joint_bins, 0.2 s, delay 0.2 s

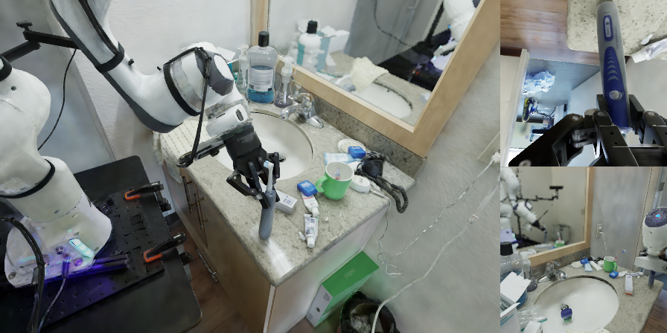R joints -18 -5 5 -153 -80 138 132, 403 -215 140, 11 -71 -69, 98 19 -4, 26. Camera 170 -516 606, 37 61 -70, 87 -50 2

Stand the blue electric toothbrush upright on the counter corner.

129 129 128 128 130 127 127 0
